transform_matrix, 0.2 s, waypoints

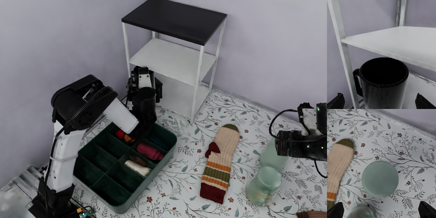R 495 -94 174, 54 30 -79, 49 -87 0, 95. L 495 455 140, 74 67 0, 67 -74 -1, 87. Camera -49 -8 755, 56 38 -73, 56 -83 0
right matrix: 0.687 0.487 0.539 0.495 0.382 -0.873 0.302 -0.094 0.618 -0.001 -0.786 0.174; gripper: 0.095
left matrix: 0.010 0.670 0.742 0.495 -0.005 -0.742 0.670 0.455 1.000 -0.011 -0.004 0.140; gripper: 0.087

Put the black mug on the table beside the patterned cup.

right matrix: 0.653 0.487 0.580 0.477 0.364 -0.873 0.323 -0.105 0.664 0.000 -0.747 0.213
left matrix: 0.011 0.649 0.761 0.515 0.003 -0.761 0.649 0.468 1.000 -0.004 -0.010 0.139
